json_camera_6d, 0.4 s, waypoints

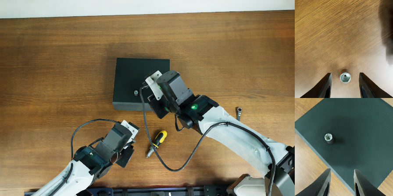R 23 -4 811, -43 -15 89, 75 -61 26, 30. L -80 166 848, 23 0 97, 85 49 -20, 37. Camera 896, -1 -35 -94
{"right": {"position": [0.023, -0.004, 0.811], "rotation": [-0.507, -0.777, -0.374, 0.748, -0.612, 0.257], "gripper": 0.030}, "left": {"position": [-0.080, 0.166, 0.848], "rotation": [0.475, -0.872, -0.117, 0.849, 0.489, -0.202], "gripper": 0.037}}

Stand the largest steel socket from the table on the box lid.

{"right": {"position": [0.180, 0.052, 0.821], "rotation": [-0.200, -0.968, -0.150, 0.967, -0.220, 0.126], "gripper": 0.030}, "left": {"position": [-0.080, 0.174, 0.869], "rotation": [0.482, -0.870, -0.102, 0.847, 0.492, -0.203], "gripper": 0.036}}
